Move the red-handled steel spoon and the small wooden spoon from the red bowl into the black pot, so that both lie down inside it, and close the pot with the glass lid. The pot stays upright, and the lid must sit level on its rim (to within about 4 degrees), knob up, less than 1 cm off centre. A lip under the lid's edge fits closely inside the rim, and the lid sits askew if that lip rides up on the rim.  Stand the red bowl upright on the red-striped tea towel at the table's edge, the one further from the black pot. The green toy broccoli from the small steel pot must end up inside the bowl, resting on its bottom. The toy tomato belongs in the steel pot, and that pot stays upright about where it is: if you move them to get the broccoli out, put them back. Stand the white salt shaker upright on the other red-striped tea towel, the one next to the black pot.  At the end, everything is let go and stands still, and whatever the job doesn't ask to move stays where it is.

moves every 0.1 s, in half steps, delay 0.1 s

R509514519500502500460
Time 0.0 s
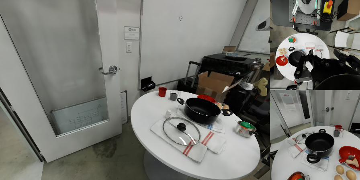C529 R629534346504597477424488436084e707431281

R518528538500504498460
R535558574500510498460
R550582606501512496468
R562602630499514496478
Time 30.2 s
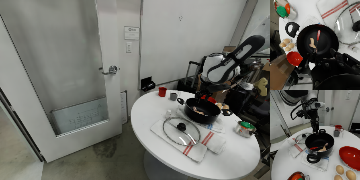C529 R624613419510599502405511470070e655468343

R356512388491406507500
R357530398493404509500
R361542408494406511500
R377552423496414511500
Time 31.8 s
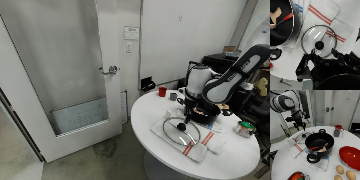C529 R585625386502600500466501406070e646474339

R488512512
R493508507
R496502503
hold
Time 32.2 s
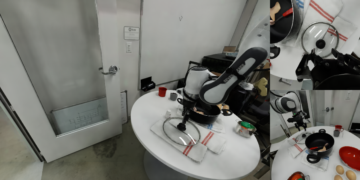C529 R584627388501600501467501406070e645477340

R500494498
R501494496
R501496496
R503496495
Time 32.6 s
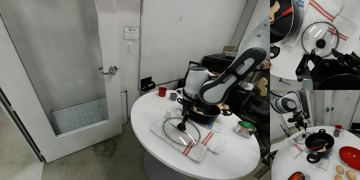C529 R583627388501600500466500406070e646477341

R504496497
R504496497
R504496497
R504496497
R504496497
R504496497
R504496497
R504496497
R504496497
R504498497
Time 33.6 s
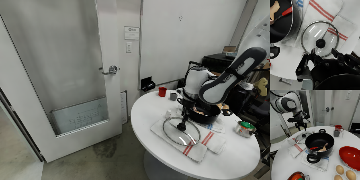C529 R583626388500600500466500406070e646477341

R504498497
hold
hold
hold
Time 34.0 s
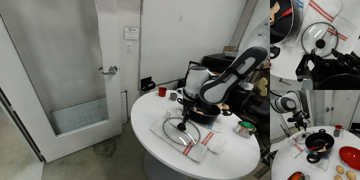C529 R584626388501600500466500406070e646476341

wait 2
R502522502
R505542503
R505556505
R503566508
R500566512
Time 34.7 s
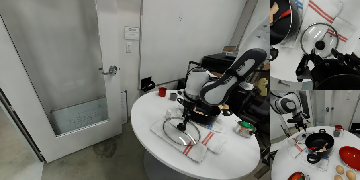C529 R585630386501600499466500406070e645478341

R494562515
R489554518
R487550518
R487542518
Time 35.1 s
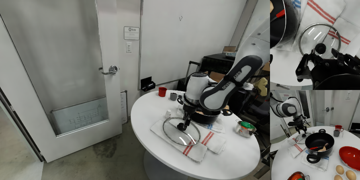C529 R587636386501600499466499406070e644482342

R487538518
R487530518
R488524516
R488522516
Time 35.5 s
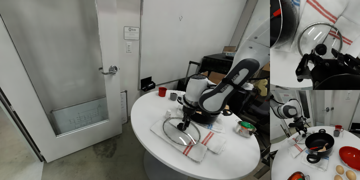C529 R586638386501600499466499406070e644484343

R490520514
R490520514
R490520514
R490520514
R490520514
R492518513502498502460
R494514511502498502460
R495508507502498500460
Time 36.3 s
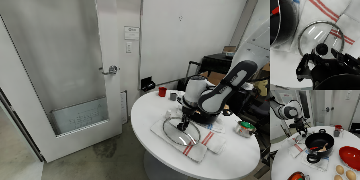C529 R586640387500600500466500406058e643486343

R496502503502500500460
R498498500500500500460
R502492498500500500460
R502492498500500500460
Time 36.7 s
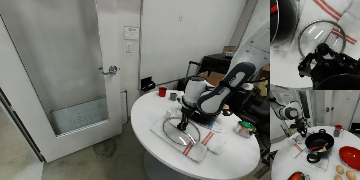C529 R585641388500600500466500406046e643487344

R502492498500500500460
R502492498
R502492498
R502492498
R502492498
R502492498
R502492498
R502492498
R502492498
R502492498
R502492498
R502492498
R502492498
R503472493
R504452489
R504428487500498500490
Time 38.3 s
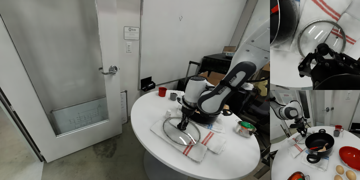C529 R585639388500600500466500406046e644484343

R506408483
R505376481500492498490
R507350477497490496490
R522330485497486496490
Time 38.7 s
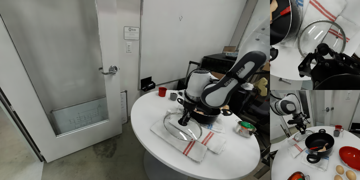C529 R585625387498600502469501405046e647474340

R538320496497482494490
R582362532495482497490
R619410565495482497490
R645460594495484497490
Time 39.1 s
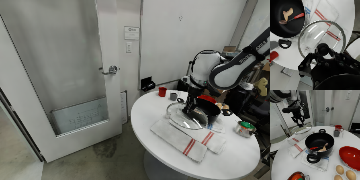C529 R591602391499600503477502403046e656460336

R653492606495484497490
R646506608495484497490
R633506607496484499490
R614508600496484501490
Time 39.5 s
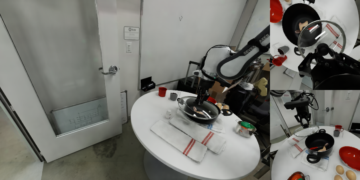C529 R616601408501600502484502401046e668456341

R601512596496484501490
R575522582496488501490
R555532573496490501490
R531536558496494501490
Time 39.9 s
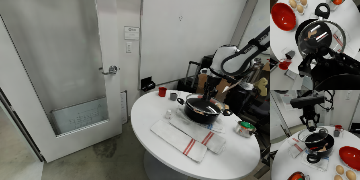C529 R633602419501600502490502401046e675457346

R516538550
R507538544
R502536542
R500532540
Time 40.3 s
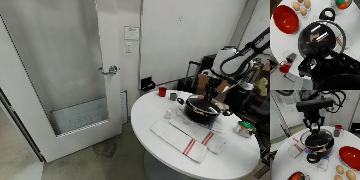C529 R638607422501600500491500400046e676460350

R500528538
R499524536
R497522535
R495518531
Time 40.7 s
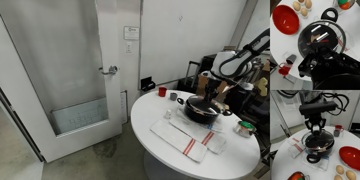C529 R639609424501600500491500400046e677462352

R492514527
R490512526
R490510526
R490510526
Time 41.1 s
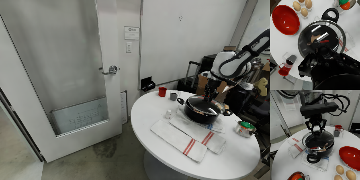C529 R639610425501600500491500400046e677463353

R491510524
R494508517
R498504510
hold
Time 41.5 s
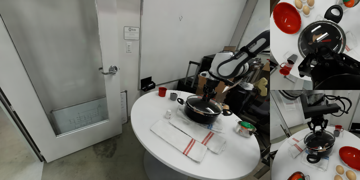C529 R638611428500600501492501400046e677465354

R499496496
R501496494
R501496494
R503496493
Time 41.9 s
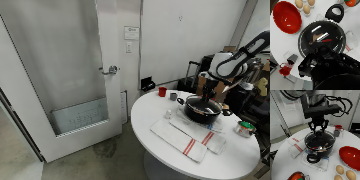C529 R638612428500600500492500400046e677466355

R503496495
R503496495
R503496495
R504502497
R504506497
R504512497
R504518497
R504524497
R504530499
R502530502
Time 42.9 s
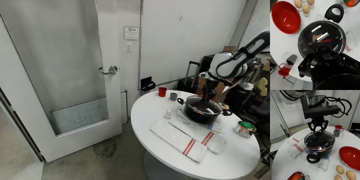C529 R638613427500600499492499400046e677467355

R501528504
R499522508
R498516512
R498512514
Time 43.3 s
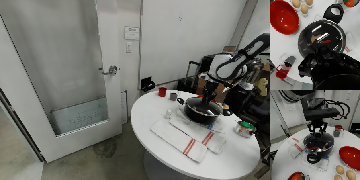C529 R639615426501600498492498400046e677468356

R498512514
R498512512
R498512510
R499510506
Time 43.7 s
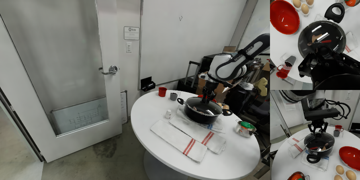C529 R638615427500600499492499400046e677468356

R499510504
R500508502
R500504500
R504502497
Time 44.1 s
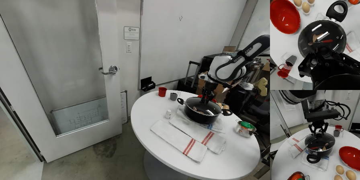C529 R638616428500600500492500400046e676469356

hold
R502496498
R502496498
R502496498
R502496498
R502496498
R502496498
R502496498
R502496498
R502496498
R502496498
R502496498
R502496498500500500523
